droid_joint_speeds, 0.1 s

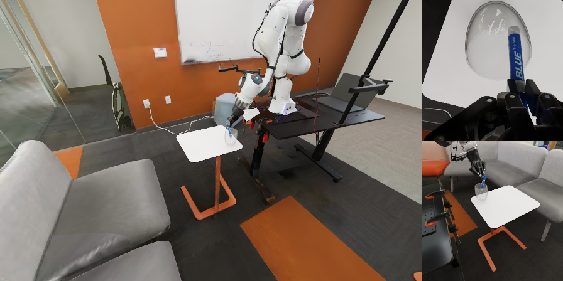R joints 37 20 -18 -140 -50 158 125, 469 119 168, 22 -32 -92, 86 51 3, 16. Camera 884 961 691, -26 -78 -57, -95 32 0

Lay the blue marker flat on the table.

[-0.01, -0.12, 0.01, 0.26, 0.33, -0.30, -0.42, 1.00]
